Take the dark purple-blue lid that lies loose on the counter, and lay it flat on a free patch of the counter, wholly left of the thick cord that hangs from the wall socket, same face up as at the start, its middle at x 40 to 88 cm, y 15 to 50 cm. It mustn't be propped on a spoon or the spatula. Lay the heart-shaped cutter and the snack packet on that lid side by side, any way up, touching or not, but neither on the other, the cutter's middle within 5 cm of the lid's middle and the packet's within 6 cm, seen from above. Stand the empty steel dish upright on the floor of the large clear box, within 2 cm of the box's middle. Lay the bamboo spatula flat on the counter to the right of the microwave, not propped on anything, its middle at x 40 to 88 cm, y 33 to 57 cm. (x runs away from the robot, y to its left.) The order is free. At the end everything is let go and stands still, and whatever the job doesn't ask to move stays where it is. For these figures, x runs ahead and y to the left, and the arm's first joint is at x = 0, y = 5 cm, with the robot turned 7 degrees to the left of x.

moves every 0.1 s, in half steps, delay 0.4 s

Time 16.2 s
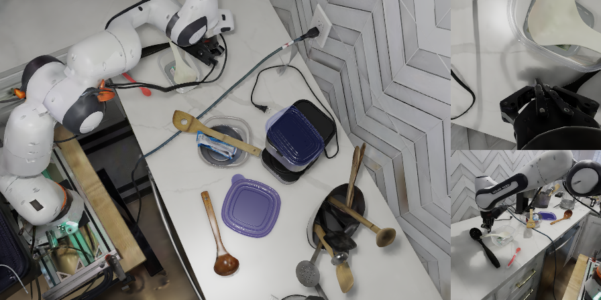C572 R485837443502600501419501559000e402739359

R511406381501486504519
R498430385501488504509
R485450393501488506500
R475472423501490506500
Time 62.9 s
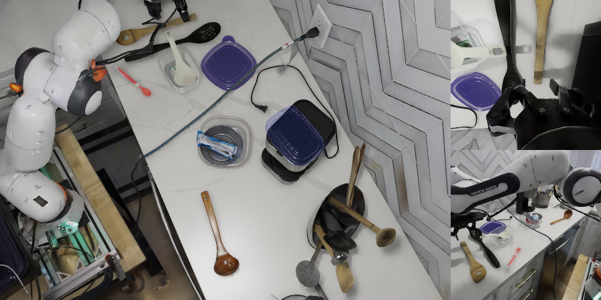C572 R464823475511599505470498596061e396744369

R515486402498514502500
R514488421500512500500
R515486417500512500500
R515488415500512500500
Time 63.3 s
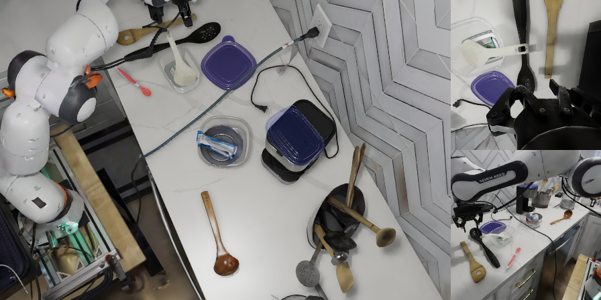C572 R467817465509600504476498597060e395737363

R519488406502512500500
R514492425502510500500
R516492421502510500500
R517492418502510500500
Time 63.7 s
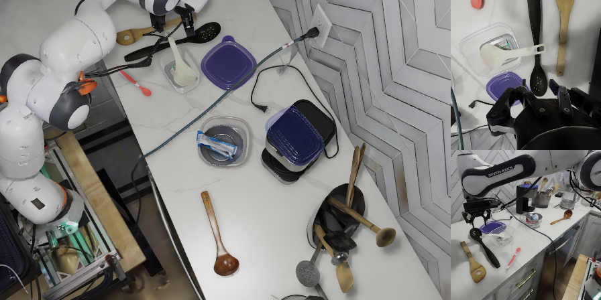C572 R470815454508600502482500598060e394732357

R522492407504512499500
R518494426504510499500
R518494424504510499500
R518494420504512499500
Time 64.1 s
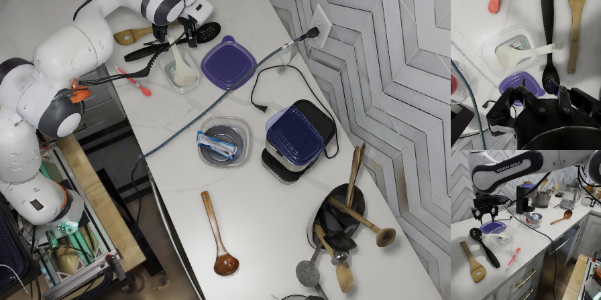C572 R473812442507600501487500599060e392728351

R520494412504512499500
R517496430504510497500
R518496426504510497500
R518496422502510498500
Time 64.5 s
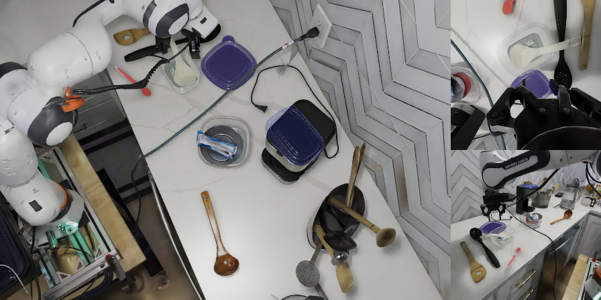C572 R476811431505600501493500600060e390724346

R522496411502512500500
R517498430504510499500
R518498426504510499500
R518498422504512499500
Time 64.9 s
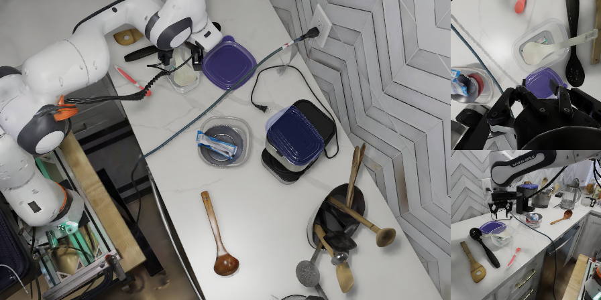C572 R479810420505600500498500600060e388722341

R520498412504512499500
R517498430504510497500
R519498428504510497500
R518498426502510498500
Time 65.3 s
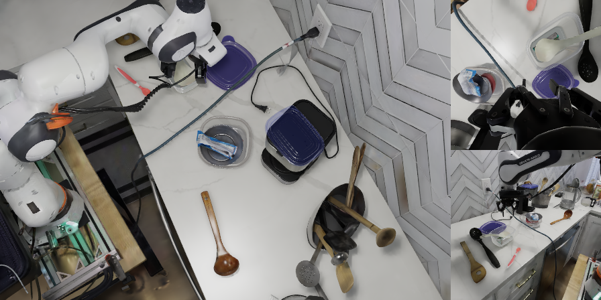C572 R482809409503600500503500600060e386720337

R523500415502512498500
R517500432504510497500
R519502428504510497500
R518502424504512499500
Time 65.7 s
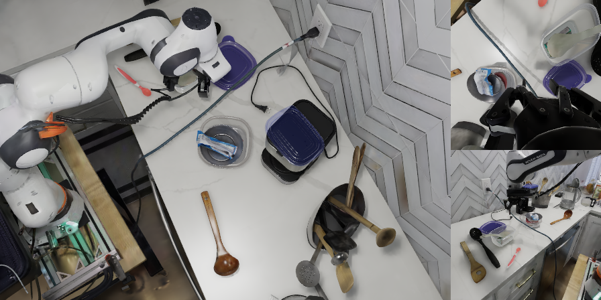C572 R485809397502600500509500600060e384718334

R520504414504512499500
R517502432504510497500
R517504428502510498500
R518506426502510498500
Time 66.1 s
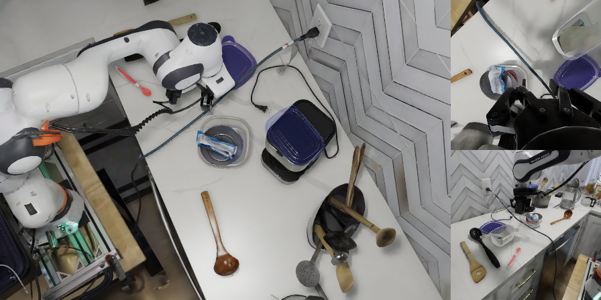C572 R487809386501600499514500599060e383717331

R520506422502512498500
R518506436502510498500
R515506443504508497500
R513506453504506497500
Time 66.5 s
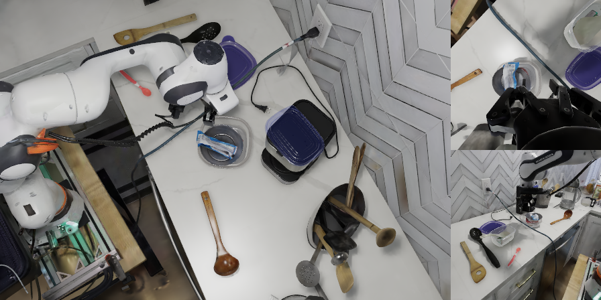C572 R490809375500600500519500598060e382717328

R511506458501506496500
R512506462501506496500
R511504468501506496500
R510502476501504496500
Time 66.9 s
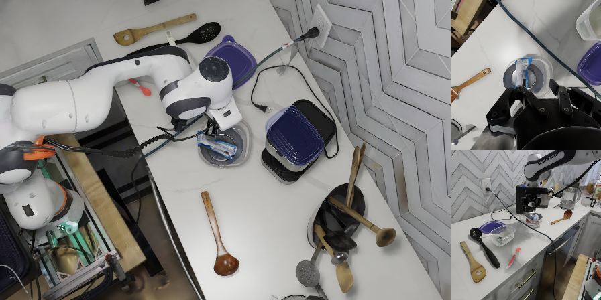C572 R492810365499600499524501597060e382716326

R511502480501504496500
R509502480501504496500
R509504478501504496500
R510506476501504496500
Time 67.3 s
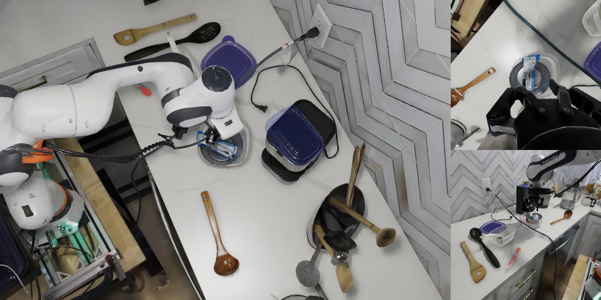C572 R492811360498600499526501597060e382716325

R511506478503502495500
R509504482503502493500
R508502489503502493500
R507500493501502494500
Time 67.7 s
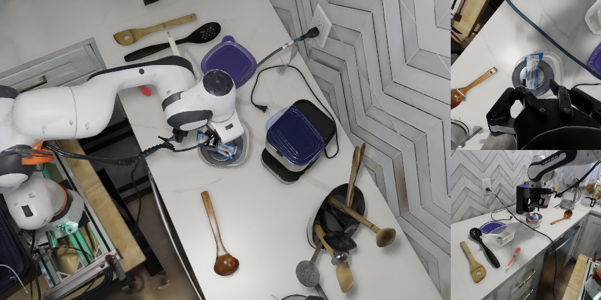C572 R493812357498600499528501596060e382716325

R508498497
R508498497
R505498495
R503500495
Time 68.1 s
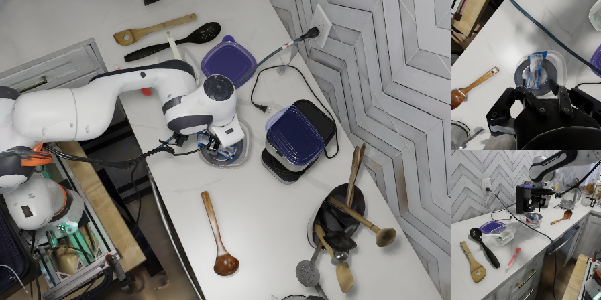C572 R493812355498600500528501596060e382716325

hold
hold
hold
hold
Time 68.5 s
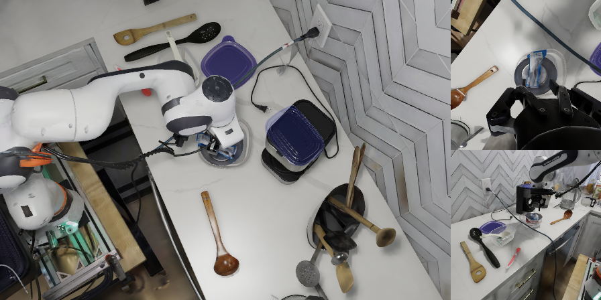C572 R494812355500600500529500596060e382716324

hold
R490518502500504500500
R482534503500508500500
R482532503500508500500
R484538503498508500500
R490536502500508500500
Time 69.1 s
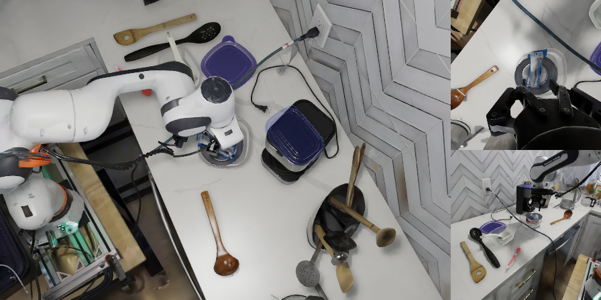C572 R494812355500600501529499596060e381716324

R494534501500508500500
R498532498500508500500
R500528500498508500500
R502526502498506500500
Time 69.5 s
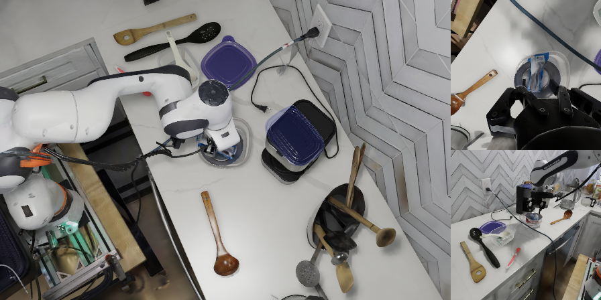C572 R492817355500600501531499595060e381716324

R506526501
R507526503
R509528503
R509524503
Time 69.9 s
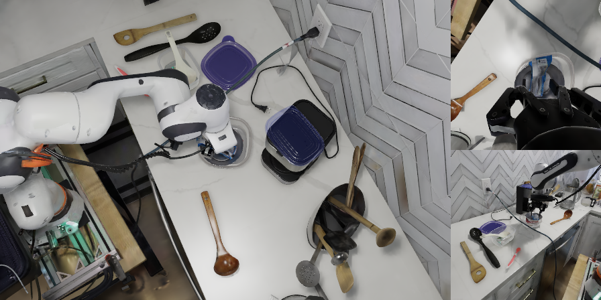C572 R490821355500600501533499594060e381716324

R509518503
R509512503
R509508503
R509506503
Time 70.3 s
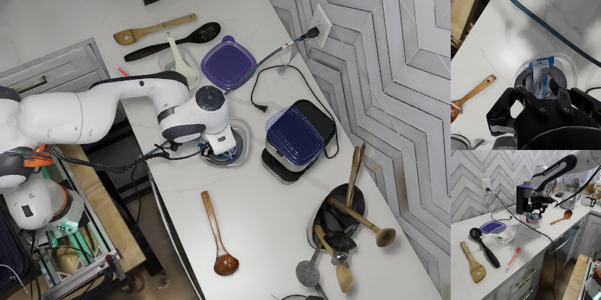C572 R490824355501600501534499594060e382716325

R509506503
R509504503
R507500503
R506498501
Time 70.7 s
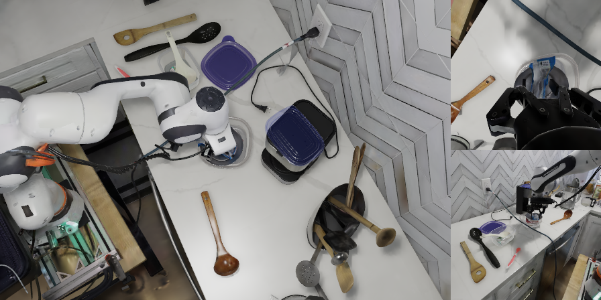C572 R490825355501600500534499594060e382716325

R506496501500500500460
R502496500500500502460
R500498500500500502460
R498498498500500502460
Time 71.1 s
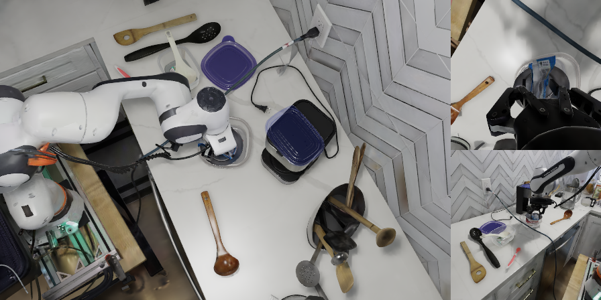C572 R491826355500600500535500594060e383717325

R496500499500500502462
R496500499500500502464
R496500499500500502465
R496500499500500502465
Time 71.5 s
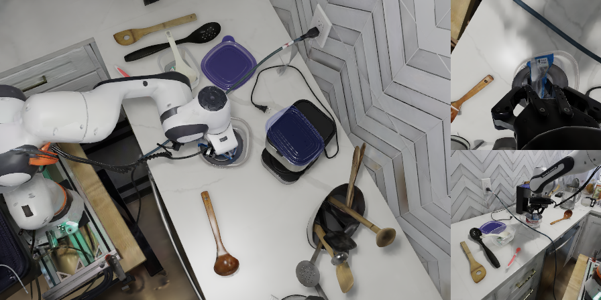C572 R492826355501600500535500594038e384717326

R496500499500500502465
hold
hold
hold
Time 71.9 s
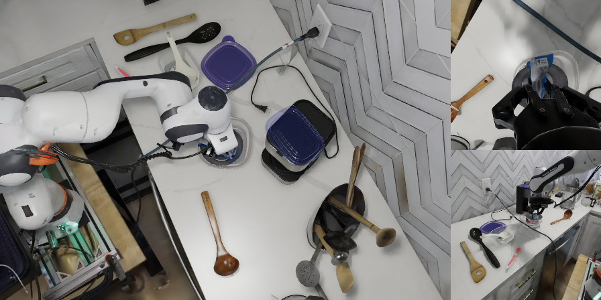C572 R492826355501600500535500594035e384717326

hold
hold
hold
hold
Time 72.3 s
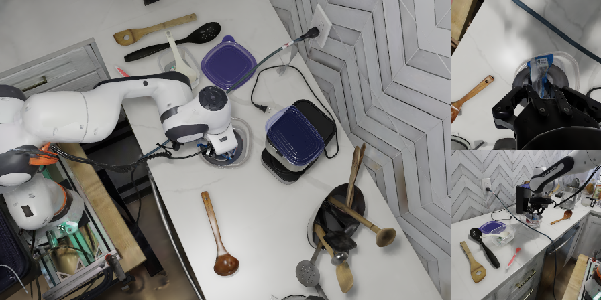C572 R491826355500600500535500594035e384717326

hold
R500480502
R500462502
R493430519502492498490
R486406537501484496490
R477406560503474491490
R473416573503468491490
R472432579500466490490
R479456556499474492490
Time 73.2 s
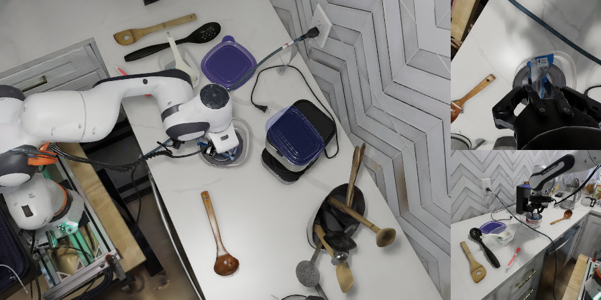C572 R491822356499600500534500594035e383717325

R487466559499474492490
R492470562499472492490
R494466574499468492490
R497472559497474492490
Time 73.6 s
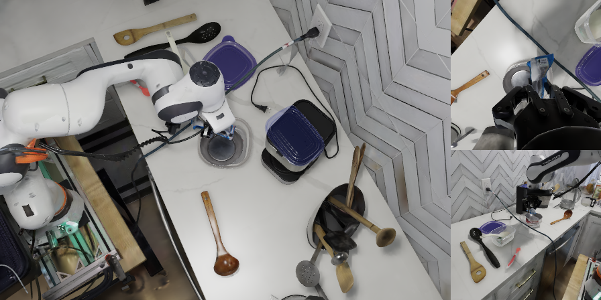C572 R488810368502600503522497598035e378715325

R502474564497474492490
R509478569497472492490
R513480581496468490490
R514486565497474492490
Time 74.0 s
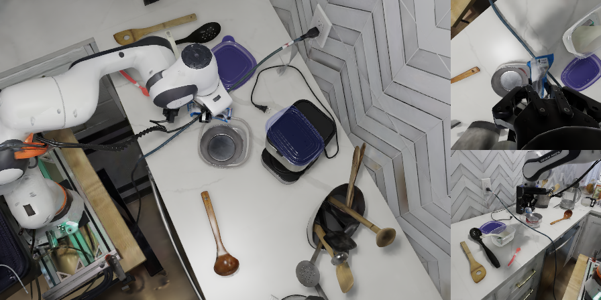C572 R486806378505600504510496599035e377715326

R519490570497474492490
R524492573496472490490
R528492587496468490490
R527494569496474490490
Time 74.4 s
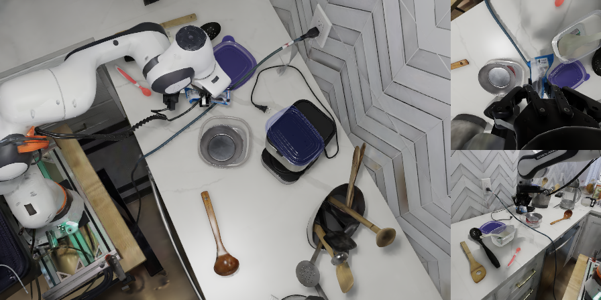C572 R486803389507600506497495600035e378716328

R532500572496472490490
R536506575498470488490
R540510587498468488490
R536508571498474488490
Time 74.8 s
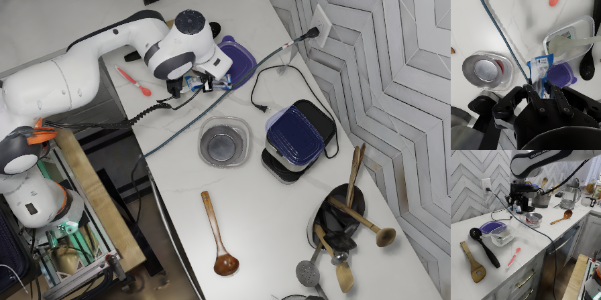C572 R486802400508599507485494599035e381717331

R538516575498474488490
R541522578498472486490
R545528588500468486490
R538524571500474486490
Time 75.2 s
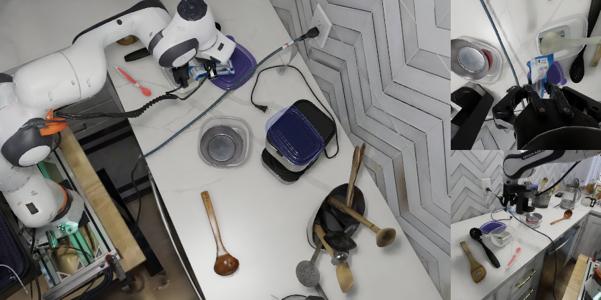C572 R489802410509599509473494596035e385719336

R536534571500472486490
R534542572500470486490
R533548580499468484490
R529540564498474486490
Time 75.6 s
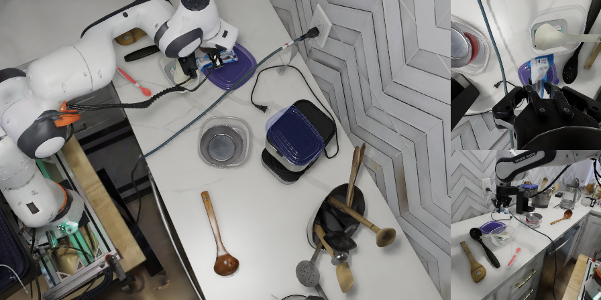C572 R491806421510599510461494592035e390723341

R524550561498474486490
R521558557500470486490
R519568556499468484490
R516572546500468486490
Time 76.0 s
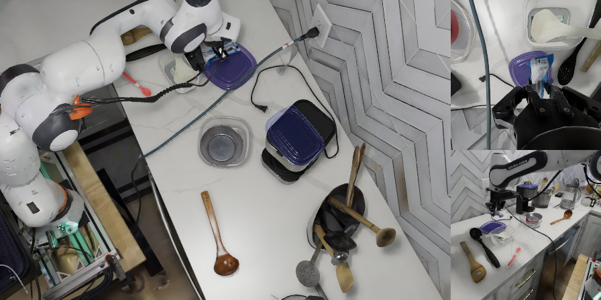C572 R494812430512598513450495586035e395727346

R514570536500472486490
R510560527500474486490
R509540517500480488490
R506532509498486490490
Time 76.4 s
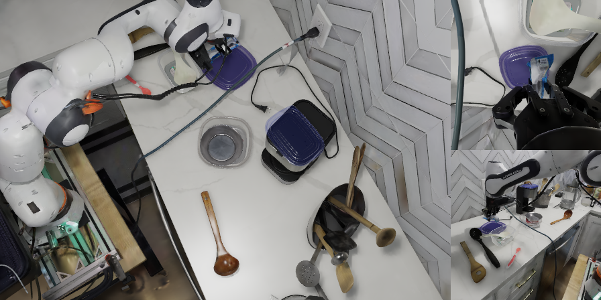C572 R495821438513598515439496579035e399731350

R505526503498490490490
R504524501498492490490
R502520502500492490490
R502520502500494490490
